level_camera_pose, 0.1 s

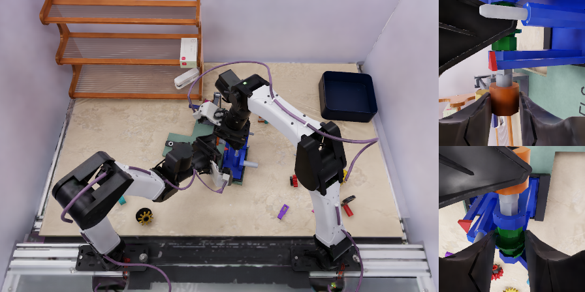R 60 857 485, -27 96 -5, 20 10 98, 32. L -5 862 491, 72 31 62, -9 93 -36, 30. Camera 966, 1 88 48, 100 -1 0
R515714371473596495520510598032 L499715373572531562491593464030

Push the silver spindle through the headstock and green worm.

R515714371473596495520510598000 L499715373573530561492593464000
